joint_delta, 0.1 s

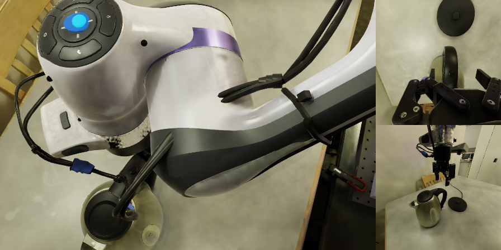R joints 11 21 17 -101 -7 122 -55, 580 288 241, -1 0 -100, -99 10 1, 87. Camera 445 410 803, 13 -34 -93, -93 -36 0

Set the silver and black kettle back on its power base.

R505510498509495502519501
